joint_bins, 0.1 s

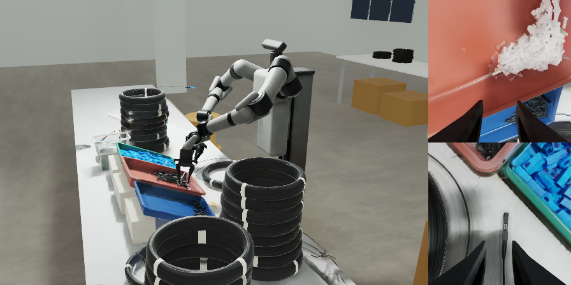R joints -22 65 -55 -124 41 32 1, 374 -108 61, 40 46 -80, 76 -65 0, 25. L joints -59 33 -80 -89 -37 44 -69, 506 195 101, 23 39 -89, -95 30 -12, 34. Camera 918 1699 844, -32 -88 -34, -94 34 0

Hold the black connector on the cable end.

129 128 128 129 128 126 129 73 129 126 127 131 126 129 128 99
